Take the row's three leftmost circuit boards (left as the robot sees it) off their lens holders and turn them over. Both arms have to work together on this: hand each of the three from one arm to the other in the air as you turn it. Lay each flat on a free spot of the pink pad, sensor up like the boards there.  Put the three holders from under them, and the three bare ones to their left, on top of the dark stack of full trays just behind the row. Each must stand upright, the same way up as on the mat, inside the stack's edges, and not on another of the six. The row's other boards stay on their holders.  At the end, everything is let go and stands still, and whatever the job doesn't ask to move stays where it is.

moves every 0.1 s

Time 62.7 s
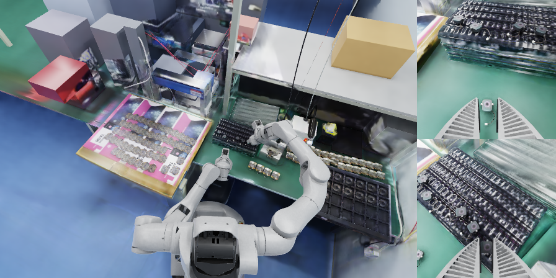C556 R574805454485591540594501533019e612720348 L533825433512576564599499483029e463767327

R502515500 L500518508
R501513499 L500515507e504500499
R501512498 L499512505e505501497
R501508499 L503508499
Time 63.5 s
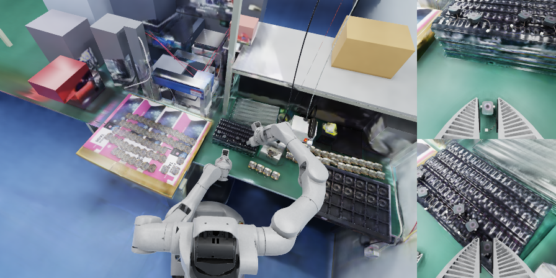C556 R573809454485591539594501533019e611721348 L533830435512576564599499483024e464767327

R502503499500500499512 L500500500500501500481
R501502500500500499510 L499500500500500500491
L500500500500500500491
L500500500500500500491
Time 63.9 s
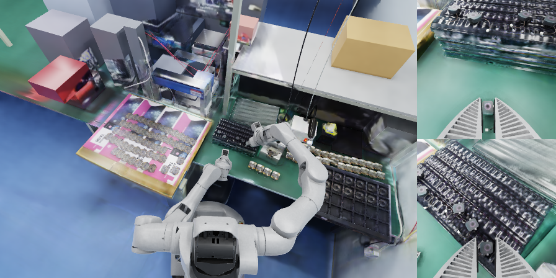C556 R574809454486591539594500533029e611722348 L533830435512576564599499483019e463767327

hold
R502494499 L500491500
R502488497 L500482500
R500478490 L506469511500504500490
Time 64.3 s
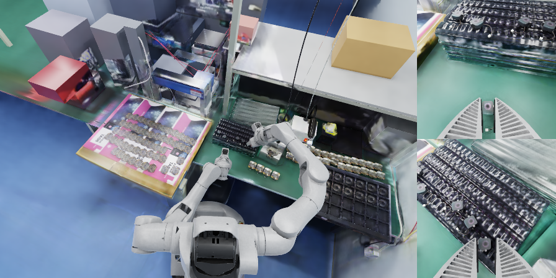C556 R574808452487591539595500533029e613721347 L533826436511576563598500482019e464765329

R499470485 L510461522500509500490
R500474470e527487481 L513455537501513499490
R500480458e532489472 L514457544500515500490
R501483457501501500531 L511459549501515501490
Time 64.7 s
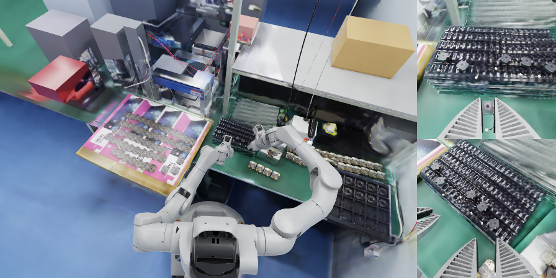C556 R573799439487591539594500533035e621717339 L539811449524576560594499465019e462754345

R500485460501501501531 L511460551501514501490
R500489465500500501518 L509474547501512501490
R500491470 L507483547501509500490
R499492480 L502492538501505500490
